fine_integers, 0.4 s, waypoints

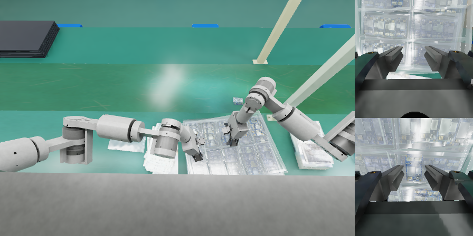R 411 -245 85, 0 -1 -100, 99 13 0, 44. L 335 -89 128, 6 -34 -94, -98 -18 0, 46. Base. Camera 107 2 898, 46 1 -89, 1 -100 -1
41089,-24451,8465,20655,23581,-26,4433,33535,-8935,12756,22231,-18537,3945,4585,0,0,0

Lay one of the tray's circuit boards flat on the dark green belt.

40987,-24375,8199,20584,23568,10,2690,33546,-8945,12758,22239,-18526,3957,4579,0,0,-13
